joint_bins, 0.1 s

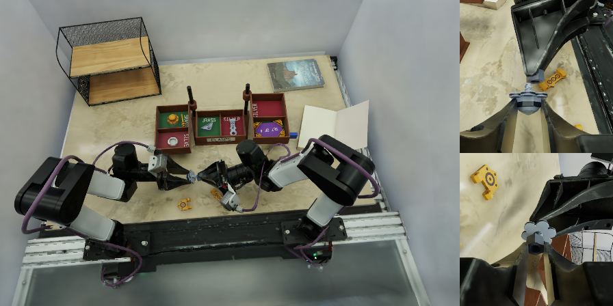R joints 46 92 24 40 -50 -97, 177 31 93, -16 94 -30, 23 34 91, 20. L joints -17 90 13 54 73 21, 189 80 87, -2 -99 -11, -100 1 2, 28. Camera -166 -35 902, 47 -3 -88, -8 -100 -1

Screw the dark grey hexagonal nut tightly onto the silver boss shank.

128 128 128 128 128 129 0 128 128 128 128 128 128 1
